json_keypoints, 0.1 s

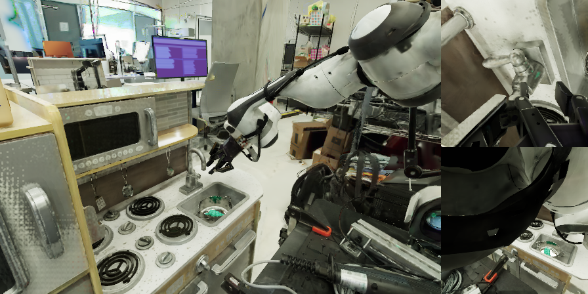R 759 -232 104, 55 36 -75, -83 33 -45, 31. Camera 191 367 529, 61 -70 -37, -75 -66 3
{"arm": {"points": [692.9, -274.6, 193.9, 780.5, -240.4, 115.1, 738.0, -223.3, 92.0]}}

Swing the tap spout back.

{"arm": {"points": [690.4, -272.0, 215.8, 765.3, -235.4, 125.2, 717.0, -211.2, 112.1]}}
